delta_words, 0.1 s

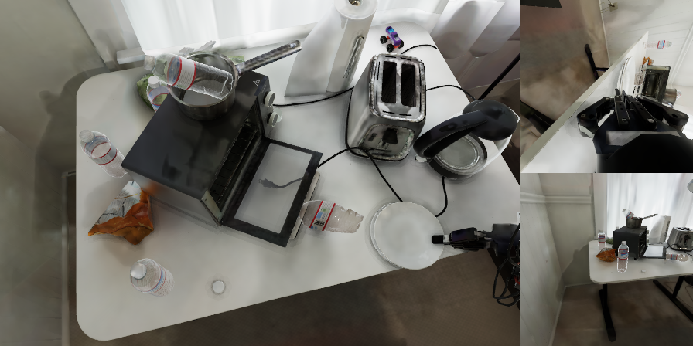R 445 830 189, -85 52 11, -51 -86 7, 8. Camera 856, 0 91 41, 100 0 0

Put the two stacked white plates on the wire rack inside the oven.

R right 2 down 1 away 1 tipaway 0 close 8
